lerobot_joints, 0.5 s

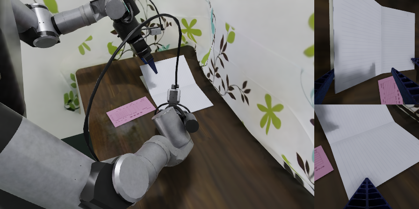R joints -43 -23 49 -60 -88 27 -147, 469 41 12, 39 73 -56, 88 -47 0, 0. L joints -26 34 -1 -89 48 78 78, 470 253 84, 41 -29 -86, -2 -95 31, 103. Camera 163 -495 702, 28 63 -72, 91 -40 0
{"right_j1.pos": -43.5, "right_j2.pos": -23.3, "right_j3.pos": 48.8, "right_j4.pos": -60.4, "right_j5.pos": -87.5, "right_j6.pos": 27.1, "right_j7.pos": -147.3, "right_grip.pos": 0, "left_j1.pos": -25.9, "left_j2.pos": 34.4, "left_j3.pos": -0.7, "left_j4.pos": -88.7, "left_j5.pos": 47.9, "left_j6.pos": 78.0, "left_j7.pos": 77.8, "left_grip.pos": 100}

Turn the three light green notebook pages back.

{"right_j1.pos": -43.1, "right_j2.pos": -28.1, "right_j3.pos": 50.3, "right_j4.pos": -67.3, "right_j5.pos": -84.0, "right_j6.pos": 28.0, "right_j7.pos": -139.9, "right_grip.pos": 0, "left_j1.pos": -28.5, "left_j2.pos": 34.2, "left_j3.pos": 0.1, "left_j4.pos": -96.8, "left_j5.pos": 49.9, "left_j6.pos": 84.8, "left_j7.pos": 69.7, "left_grip.pos": 100}
